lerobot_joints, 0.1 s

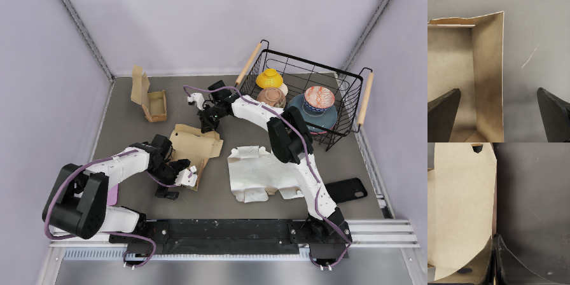R joints 36 141 114 -29 -36 -21, 403 99 38, 0 74 -67, 93 -26 -28, 2. L joints -19 80 35 -43 34 84, 161 183 24, -18 -53 -83, -97 25 5, 90. Camera -109 19 850, 48 3 -87, 0 -100 -4
{"right_j1.pos": 36.0, "right_j2.pos": 140.6, "right_j3.pos": 113.6, "right_j4.pos": -29.3, "right_j5.pos": -36.0, "right_j6.pos": -21.2, "right_grip.pos": 2, "left_j1.pos": -19.0, "left_j2.pos": 80.5, "left_j3.pos": 34.6, "left_j4.pos": -42.7, "left_j5.pos": 33.9, "left_j6.pos": 84.3, "left_grip.pos": 98}

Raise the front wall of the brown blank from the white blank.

{"right_j1.pos": 36.0, "right_j2.pos": 140.7, "right_j3.pos": 114.1, "right_j4.pos": -29.6, "right_j5.pos": -35.4, "right_j6.pos": -21.2, "right_grip.pos": 0, "left_j1.pos": -18.7, "left_j2.pos": 80.0, "left_j3.pos": 35.4, "left_j4.pos": -38.9, "left_j5.pos": 35.3, "left_j6.pos": 84.6, "left_grip.pos": 99}
